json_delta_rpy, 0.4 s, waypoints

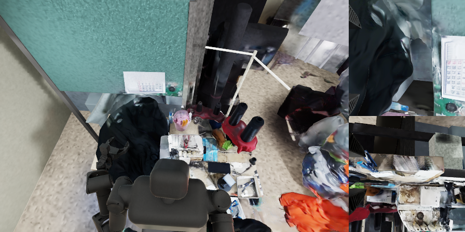R 51 -304 22, 93 29 -24, 23 6 97, 50. L 373 343 188, 94 -24 -26, -25 -97 0, 94. Camera -129 -23 1232, 56 2 -83, 6 -100 1

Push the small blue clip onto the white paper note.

{"right": {"position": {"x": -2.6, "y": -1.9, "z": -15.5}, "rotation": {"roll": 2.1, "pitch": -6.9, "yaw": -1.2}}}
